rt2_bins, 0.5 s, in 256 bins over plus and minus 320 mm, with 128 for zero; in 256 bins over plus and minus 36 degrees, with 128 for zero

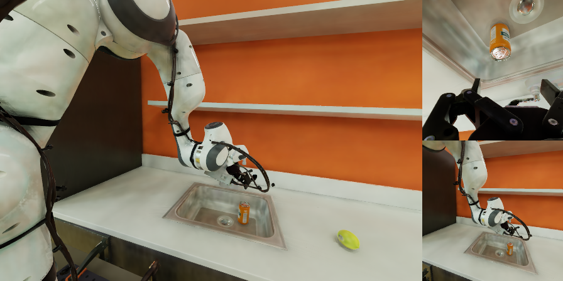R 566 -320 231, 48 -29 -83, 50 86 -1, 87. Camera -94 -348 539, 95 25 -15, 27 -96 5

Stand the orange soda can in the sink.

1 128 128 128 128 128 128 0
